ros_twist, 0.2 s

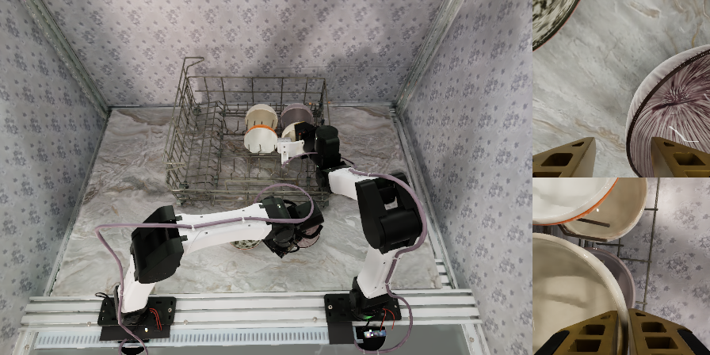R 503 -152 159, 90 37 -25, 22 10 97, 6. L 164 -107 64, 12 -14 -98, 65 -74 19, 34. Camera -119 -48 902, 51 0 -86, -2 -100 -1

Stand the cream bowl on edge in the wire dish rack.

right_twist: {linear: {x: -0.002, y: -0.002, z: 0.002}, angular: {x: 0.00, y: -0.01, z: -0.02}}
right_gripper: {position: 0.000}
left_twist: {linear: {x: 0.000, y: -0.001, z: 0.004}, angular: {x: 0.00, y: 0.00, z: 0.00}}
left_gripper: {position: 0.034}
